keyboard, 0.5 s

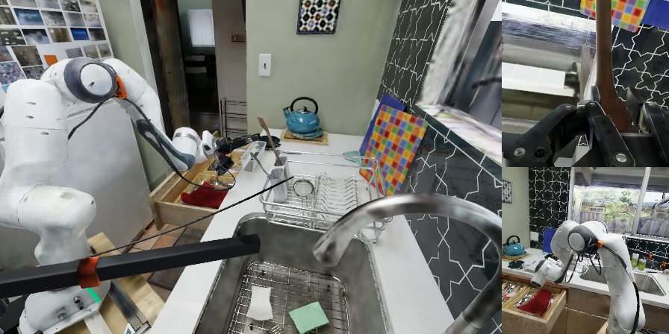R 22 352 856, 93 -34 -16, 23 17 96, 32. Camera 796, 0 49 87, 100 0 0

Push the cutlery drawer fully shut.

> a78 f82 w56 i6 e1 j21 x32
